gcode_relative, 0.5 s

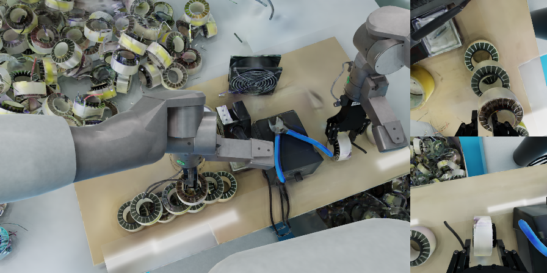R 291 -346 65, -29 5 -96, 17 99 1, 40. L 307 9 110, 0 0 -100, -94 34 0, 18. Camera 107 50 832, 35 -12 -93, -33 -95 0

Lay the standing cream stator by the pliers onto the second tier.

T1 G91 G1 X0.2 Y0.2 Z5.6 A0.0 B0.0 C0.0 S0.0
T2 G91 G1 X-0.1 Y0.1 Z6.0 A-0.1 B-0.1 C-0.1 S36.6
